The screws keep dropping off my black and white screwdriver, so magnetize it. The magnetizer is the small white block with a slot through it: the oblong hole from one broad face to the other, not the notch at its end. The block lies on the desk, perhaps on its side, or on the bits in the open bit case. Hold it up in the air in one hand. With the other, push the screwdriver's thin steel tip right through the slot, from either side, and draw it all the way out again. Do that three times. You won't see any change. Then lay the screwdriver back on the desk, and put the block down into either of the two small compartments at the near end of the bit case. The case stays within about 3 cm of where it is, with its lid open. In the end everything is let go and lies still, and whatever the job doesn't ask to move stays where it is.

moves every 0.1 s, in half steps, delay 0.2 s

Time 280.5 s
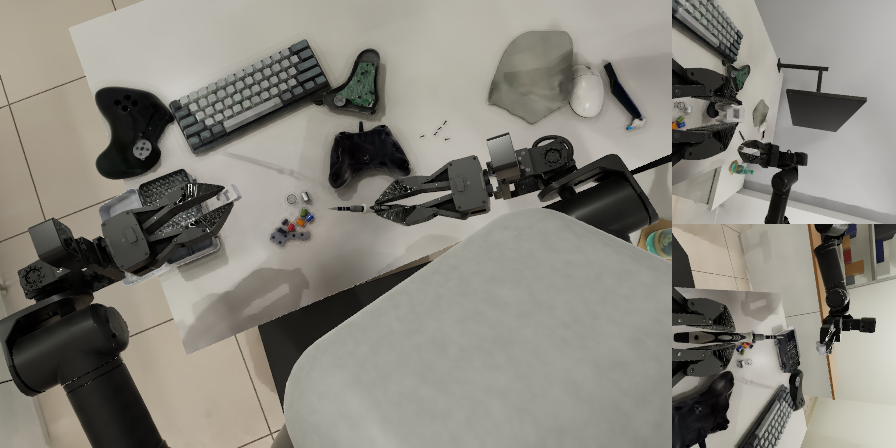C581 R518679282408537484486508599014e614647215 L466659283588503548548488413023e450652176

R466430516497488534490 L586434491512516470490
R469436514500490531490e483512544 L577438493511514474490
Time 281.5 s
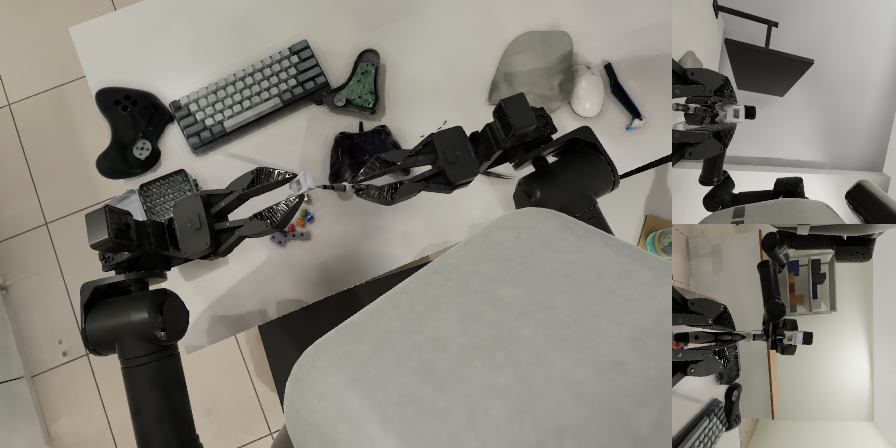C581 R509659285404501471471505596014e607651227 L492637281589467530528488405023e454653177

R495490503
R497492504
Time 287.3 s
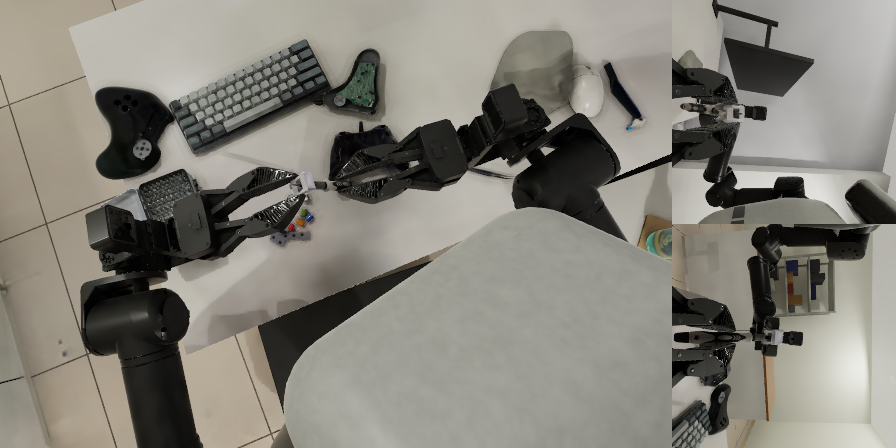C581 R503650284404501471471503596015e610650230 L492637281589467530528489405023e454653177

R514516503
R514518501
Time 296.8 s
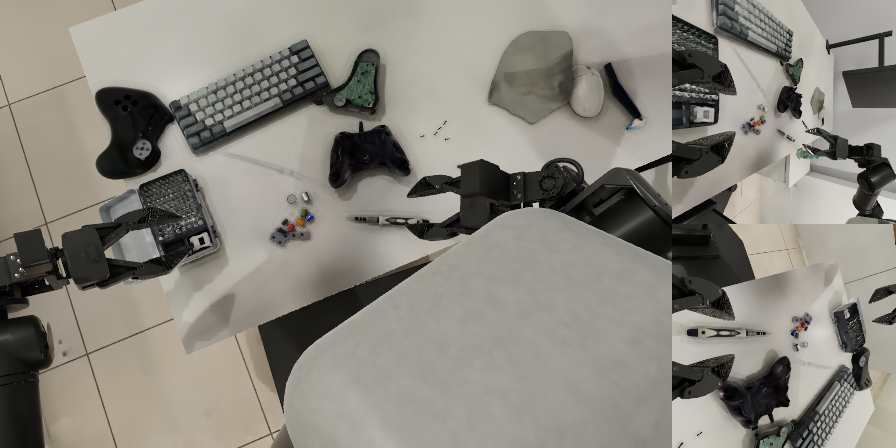C581 R533691283434575505507499600047e631636218 L443681272585542532535500407049e420633174

R504506491 L501502494
R502504490 L501502496
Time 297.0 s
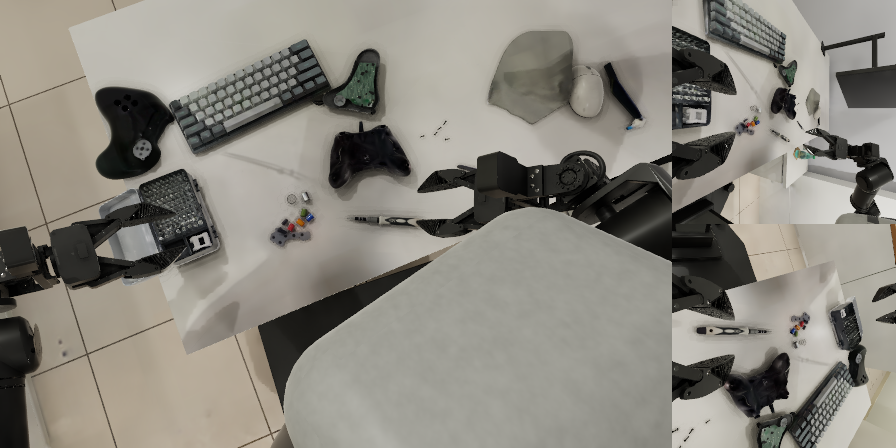C581 R537686284434575506507499600047e633634217 L443675273585541533536501407050e418630173

R502504490
R502504490
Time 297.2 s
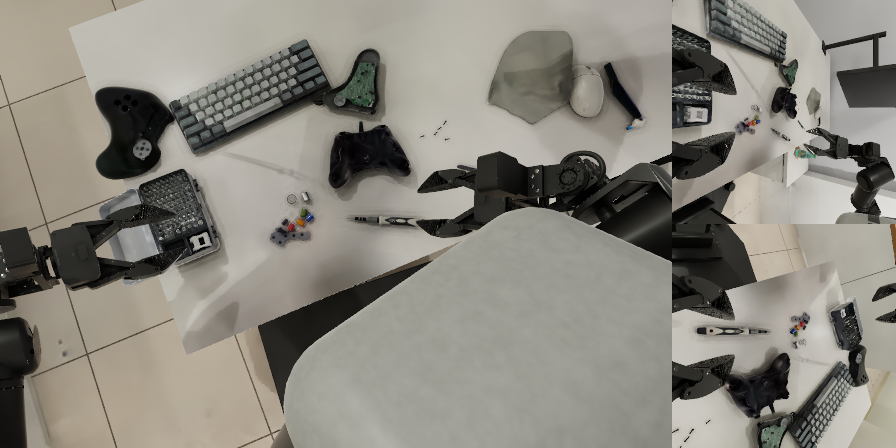C581 R537686284434575506507499600047e633634217 L443675272585542532535500406050e417629173

R502504492
R501502494
hold
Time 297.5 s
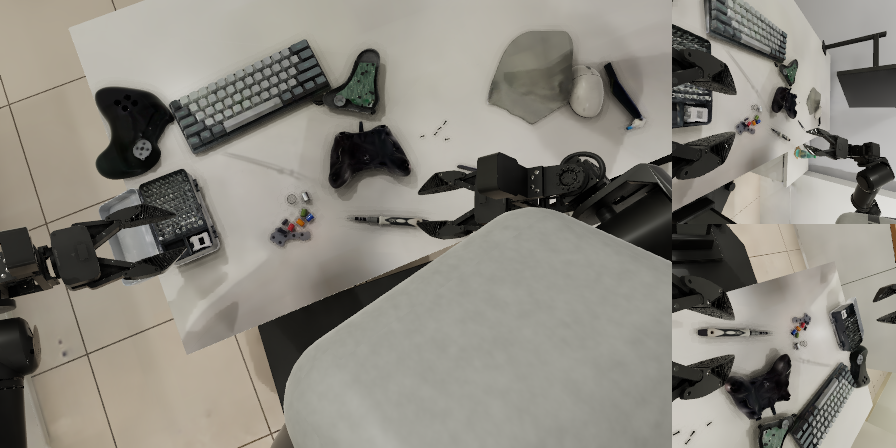C581 R537687283435575505507500600047e633634217 L443675272585542532535500406050e417629173

hold
hold
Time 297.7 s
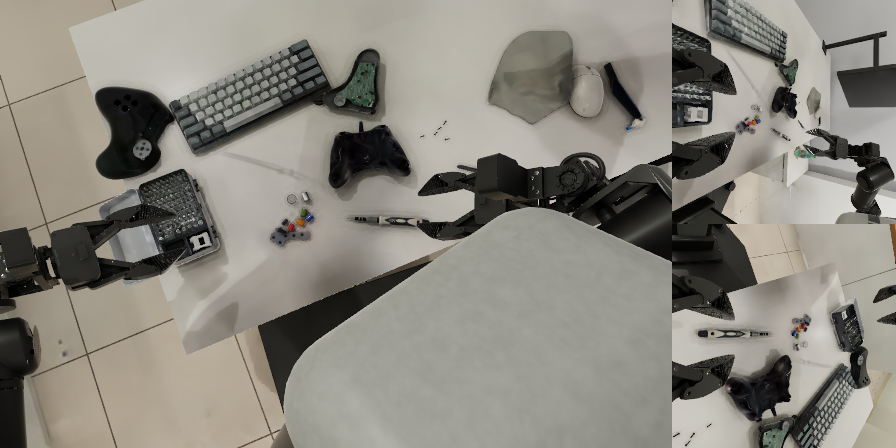C581 R537687283435575505507500600047e633634217 L443675272585542532535500406050e417629172

hold
hold
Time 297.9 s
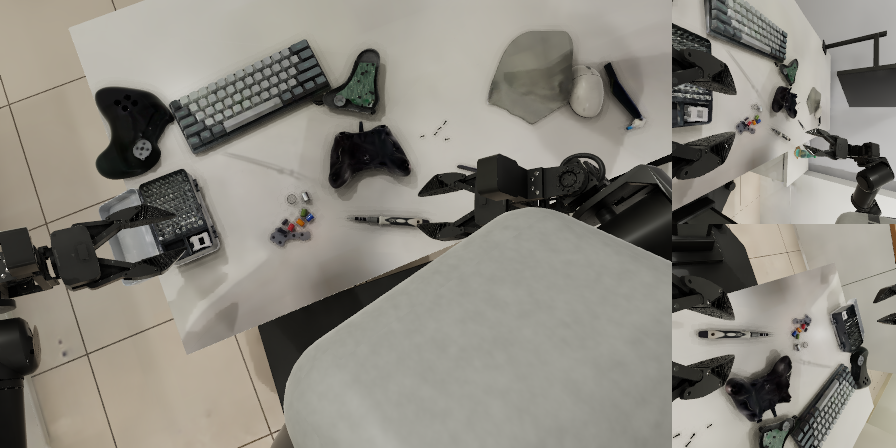C581 R537687283435576505507500600047e633634217 L443675272585542532535500406050e417629172

hold
hold
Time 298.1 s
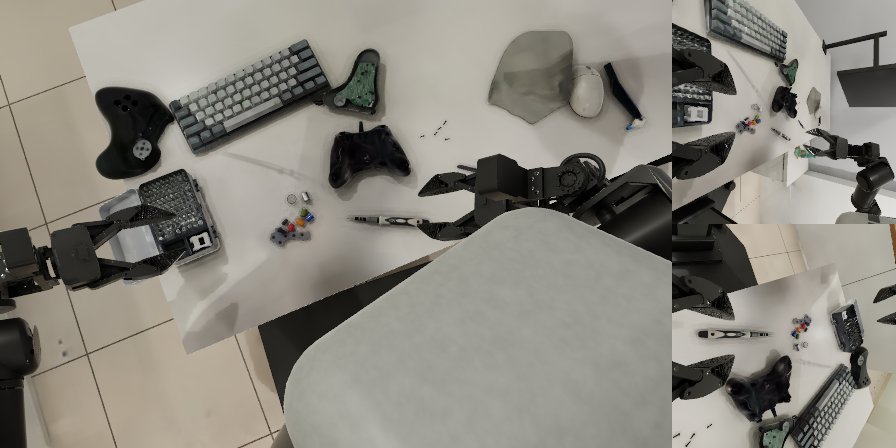C581 R537687283435575505507500600047e633634217 L443675272585542532535500406050e417629172

hold
hold
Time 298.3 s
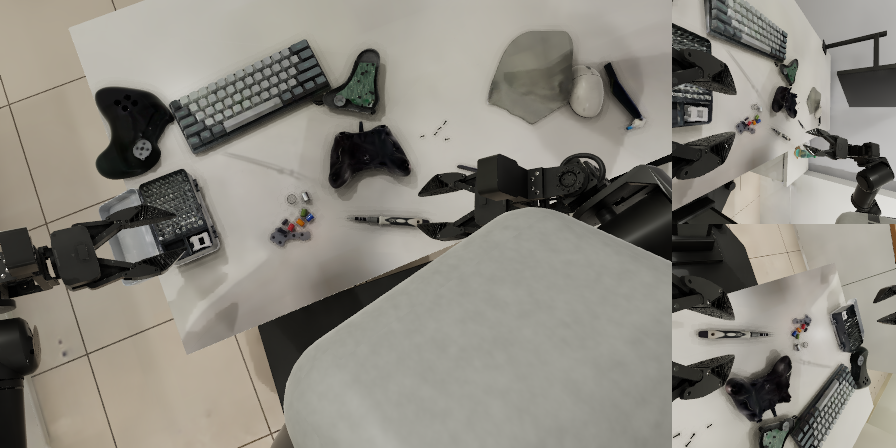C581 R537687283435575505507500600047e633634217 L443675272585542532535500406050e417629172

hold
hold
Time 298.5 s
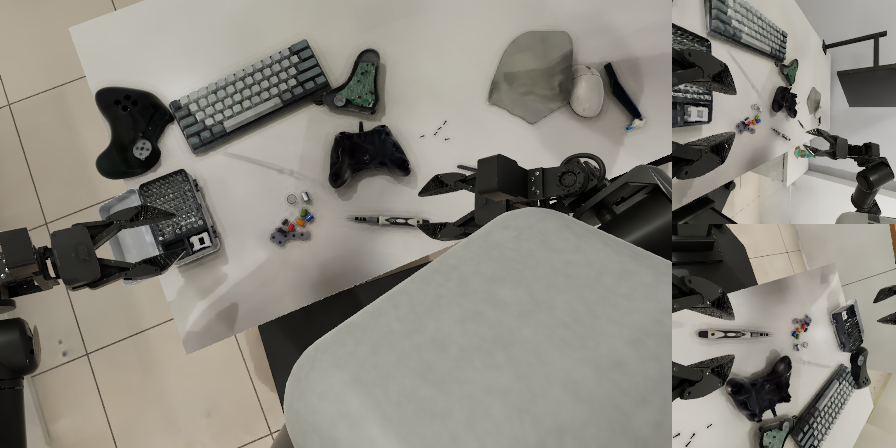C581 R537687283435575505507500600047e633634217 L443675272585542532535500406050e417629172

hold
hold
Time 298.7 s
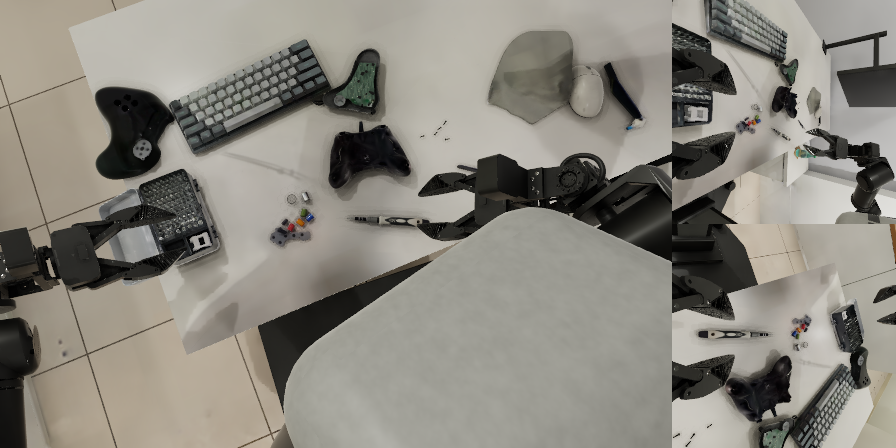C581 R537687283435575505507500600047e633634217 L443675272585542532535500406050e417629172

hold
hold
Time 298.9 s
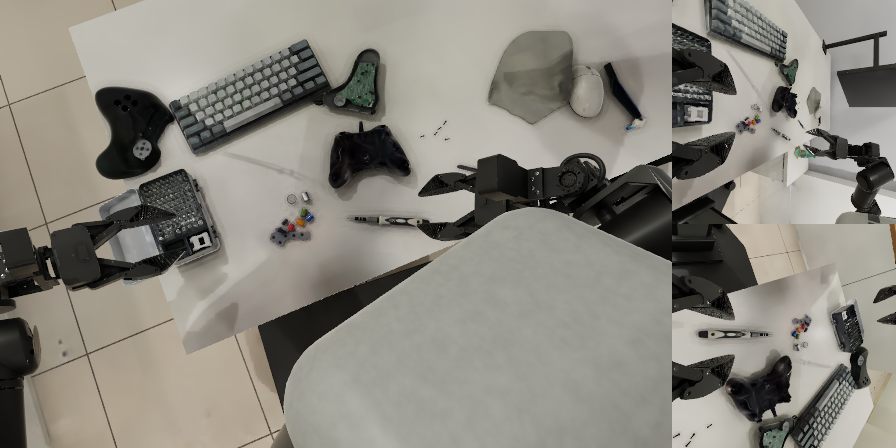C581 R537687283435575505507500600047e633634217 L443675272585542532535500406050e417629172

done
